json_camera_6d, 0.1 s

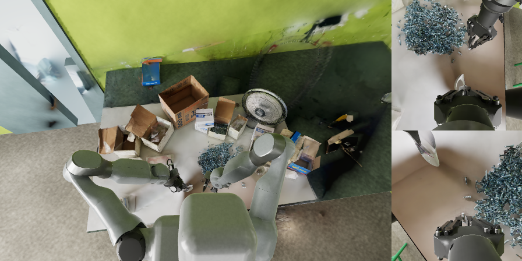R 121 370 1246, -1 45 89, 40 -82 42, 13. L -51 348 1187, 47 44 77, 30 74 -61, 1. Camera 1288, 1 -45 -89
{"right": {"position": [0.121, 0.370, 1.246], "rotation": [-0.917, -0.358, 0.176, 0.399, -0.816, 0.419], "gripper": 0.013}, "left": {"position": [-0.051, 0.348, 1.187], "rotation": [0.829, -0.515, -0.216, 0.300, 0.737, -0.606], "gripper": 0.001}}

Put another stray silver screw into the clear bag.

{"right": {"position": [0.120, 0.369, 1.249], "rotation": [-0.917, -0.360, 0.169, 0.398, -0.815, 0.421], "gripper": 0.000}, "left": {"position": [-0.051, 0.348, 1.186], "rotation": [0.829, -0.516, -0.216, 0.301, 0.736, -0.606], "gripper": 0.000}}
